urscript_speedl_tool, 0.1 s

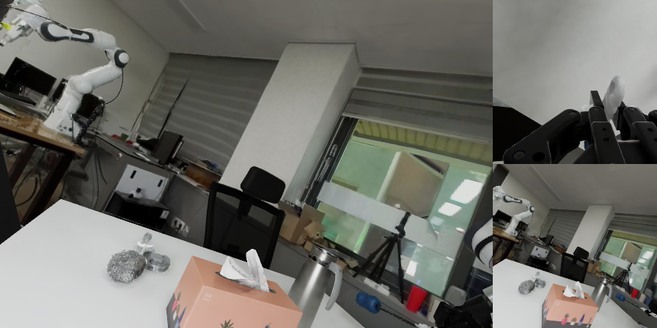R 641 142 704, -28 85 45, -95 -32 2, 11. Camera 308, -4 -8 100, 90 -44 0

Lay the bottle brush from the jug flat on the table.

speedl(in_tool([0.073, -0.110, 0.068, 0.03, -0.30, -0.65]), a=5)
rq_move(255)
